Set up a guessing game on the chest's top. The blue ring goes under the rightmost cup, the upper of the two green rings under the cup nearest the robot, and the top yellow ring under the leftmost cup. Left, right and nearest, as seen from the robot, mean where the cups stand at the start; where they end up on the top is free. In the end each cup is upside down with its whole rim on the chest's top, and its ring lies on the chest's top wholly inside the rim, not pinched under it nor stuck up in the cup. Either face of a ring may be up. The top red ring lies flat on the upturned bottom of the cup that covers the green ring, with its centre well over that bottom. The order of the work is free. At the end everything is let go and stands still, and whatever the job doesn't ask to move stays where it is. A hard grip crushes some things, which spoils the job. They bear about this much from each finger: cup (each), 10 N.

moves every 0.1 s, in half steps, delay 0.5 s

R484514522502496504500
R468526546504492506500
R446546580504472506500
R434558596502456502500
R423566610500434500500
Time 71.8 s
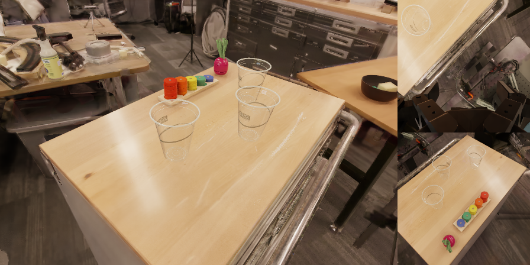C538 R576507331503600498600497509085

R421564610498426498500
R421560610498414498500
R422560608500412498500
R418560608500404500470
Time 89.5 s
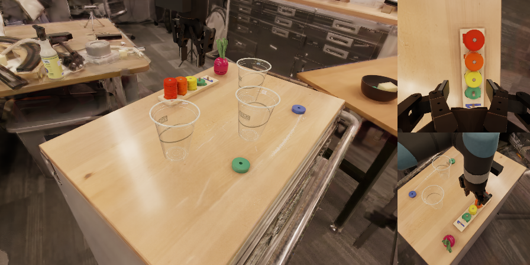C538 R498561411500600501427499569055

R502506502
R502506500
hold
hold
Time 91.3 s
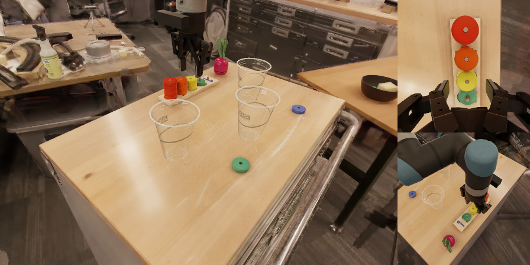C538 R498572414500600500427500569055

R500502498500500500467
R500502498500500500467
R500502498500500500467
hold
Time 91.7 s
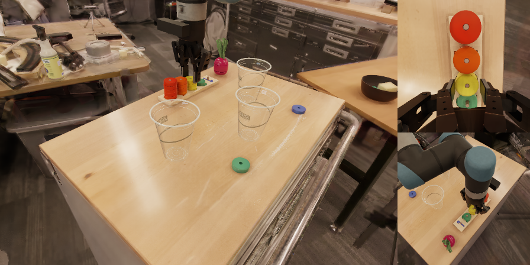C538 R498575414500600500427500568036

hold
hold
hold
R500474498
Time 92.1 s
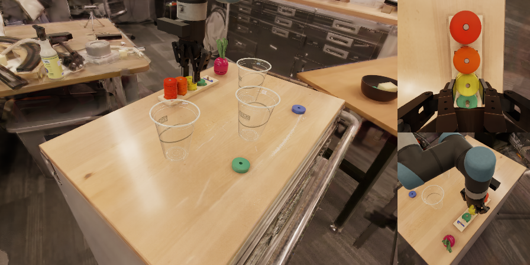C538 R498575414500600500427500568034

R500448498
R502428482
R502426466
R502430418500496500490
R503436380500494500490
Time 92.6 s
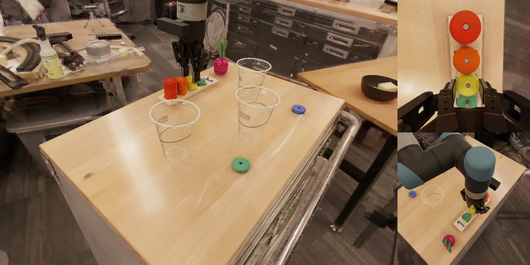C538 R498575414500600500427500568034

R505442350500490500490
R507444350502488502490
R505448350502486502490
R505452350502486502490
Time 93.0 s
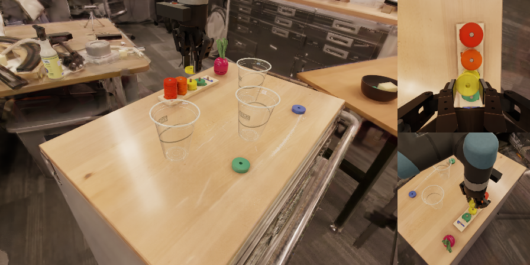C538 R499565410500600500427500568034

R505458348500484500490
R507462348500480500490
R505474346500470500490
R501482344502464502490
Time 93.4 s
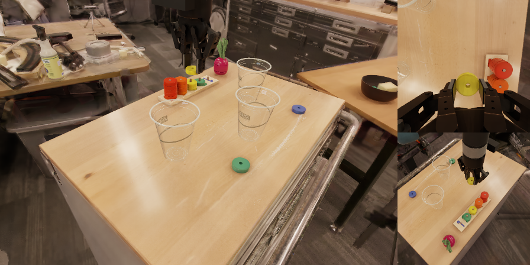C538 R500555385500600500423501564034

R499494344502464502490
R497498344502472502490
R497538364500482500490
R495574380500490500490
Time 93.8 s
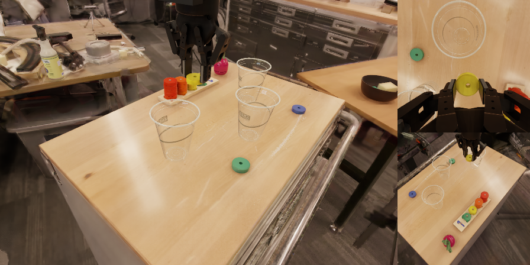C538 R502549358501600499416501555034

R496616420
R498634444
R500626474
R500608484
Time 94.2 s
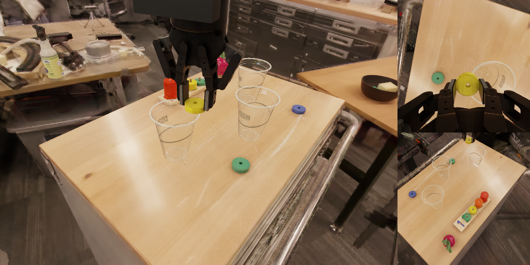C538 R502549331500600500407500537034

R498570494
R500550496
R500522496
R500510496
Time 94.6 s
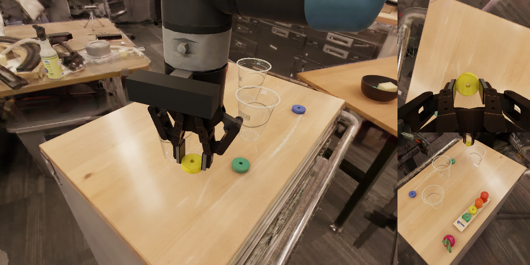C538 R501569317500600500406500535034

R500500496500500500522
R500500496500500500522
R500500496500500500522
R498498496500500500514
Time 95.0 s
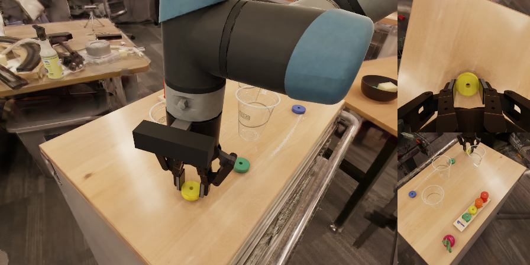C538 R501582316500600500406500535034

hold
hold
hold
hold
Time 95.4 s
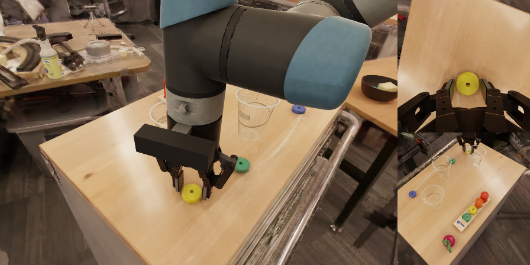C538 R501583316500600500406500535046

R502470500498500502500
R506440498496500504500
R526406490464506508500
R546392482432510510500
R554398480402524508500
R548414482396530502500
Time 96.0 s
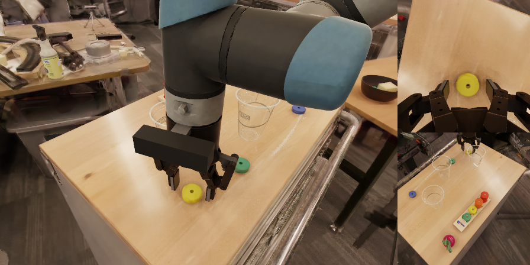C538 R501582316500600500406500535055

R542434488394542496500
R538442490398546496500
R534452494402558498530
R528458496406566500530
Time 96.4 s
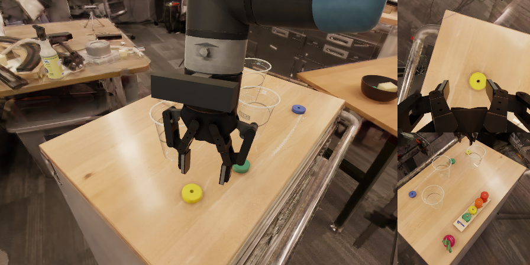C538 R507567313496596472408507538055

R522468502414576502528
R518474504420582502516
R512486512436594506500
R506494516450602508500
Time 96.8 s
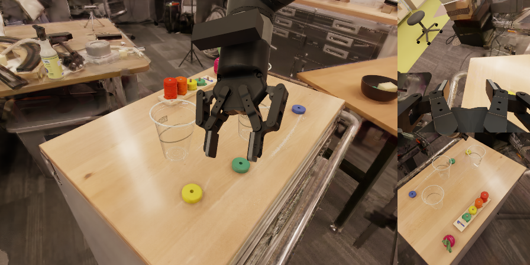C538 R515555310483560422420538546056

R494512526488608516500
R486526534516608518500
R472544544546604514500
R464560552556600508500
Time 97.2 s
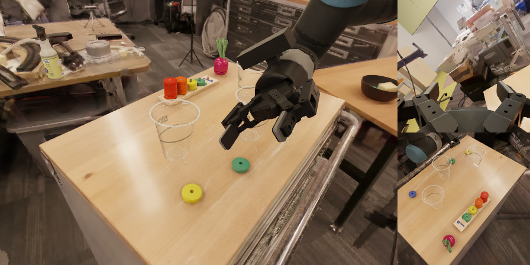C538 R519549309442514420443564552085

R460568552564594498500
R466564550562586492500
R480544532544558490500
R486536530544558482500
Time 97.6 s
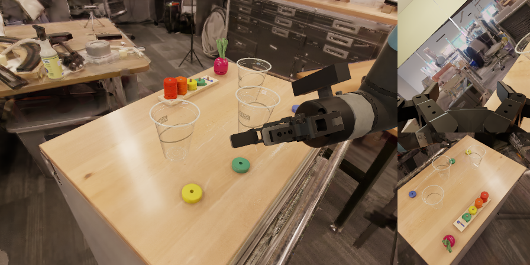C538 R517552313404500472479564574085

R488528532544562476500
R488526526540556476500
R486516524522534486500
R480508524512518492500
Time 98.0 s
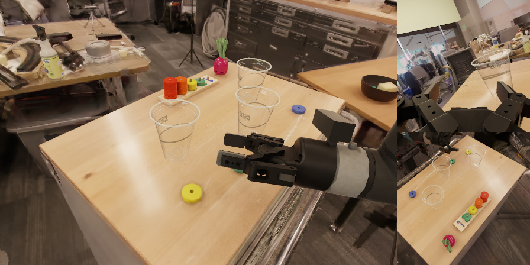C538 R511563322404500529528532591085

R482506520508512494500
R492504508504506496500
hold
hold
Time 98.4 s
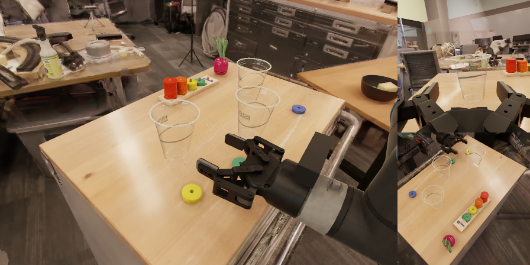C538 R508568327420500560560505580085

hold
hold
R484510518
R466518532
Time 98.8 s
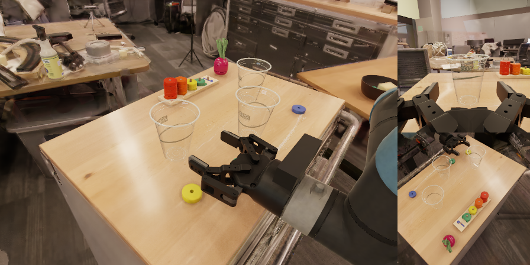C538 R506568330424500565565500576085

R454526544
R454528542
R448520550
R442508556
R446500552
R458500542
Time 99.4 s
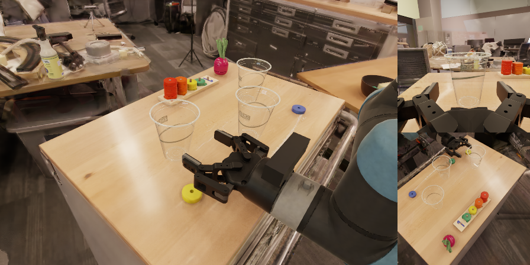C538 R502570333424500565565500576085

R478502522500500500489
R492502512500500500489
R502502502500500500490
R502502504
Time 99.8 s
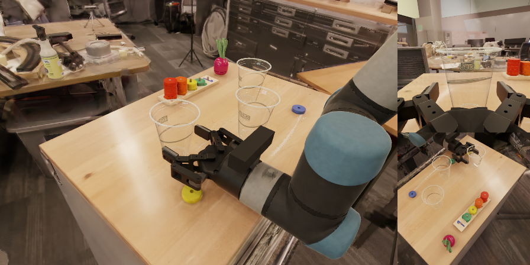C538 R492573342424500565565500576085

hold
hold
hold
hold
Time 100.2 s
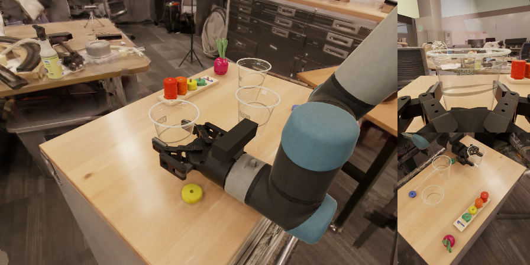C538 R488573345424500565565500576074

hold
R502474498
R502450494
R510434470480500516500
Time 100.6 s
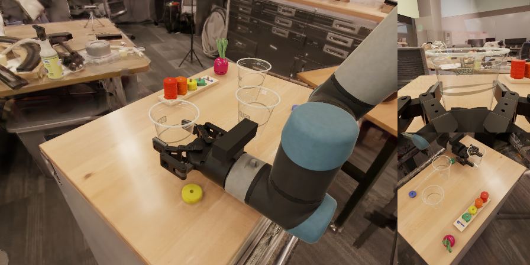C538 R488573346424500565565500576074

R516440448462500532500
R526448420434498556500
R530452408420498570500
R532460400406498580500
R530466404406498578500
R522476428406498578500
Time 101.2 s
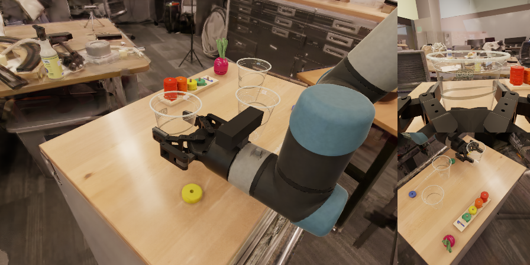C538 R489566343424500565565508576074

R516482448408498578500
R508490474412500574500
R504494486416500570500
R500496496418500568500
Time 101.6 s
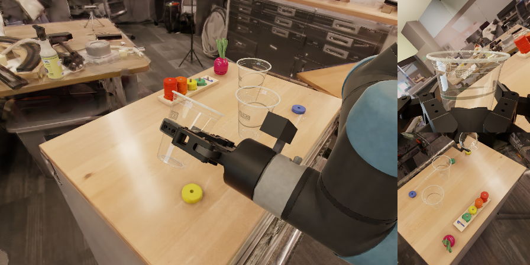C538 R495558327423500564547568556074

R498494498420500568500
R498494498420500568500
R498494498422500566500
R498496496420498568500
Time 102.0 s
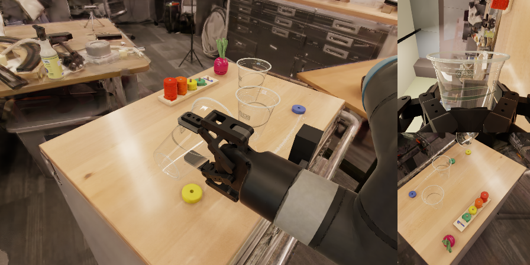C538 R497555319423500564505600505074

R498498496420500566500
R500506496422500566500
R500514498424500564500
R500516498442500550500
